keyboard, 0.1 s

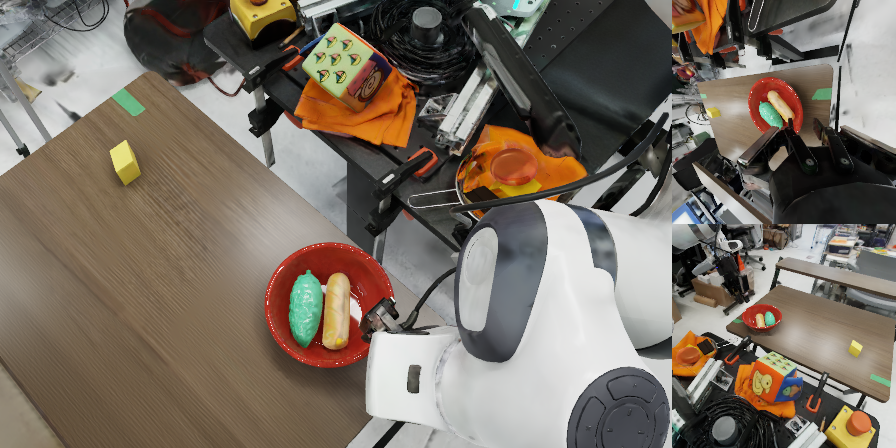R 41 638 158, -32 88 35, 59 47 -65, 40. Camera 686, -2 90 44, 100 2 0

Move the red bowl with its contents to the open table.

> a3 f8 w3 x1
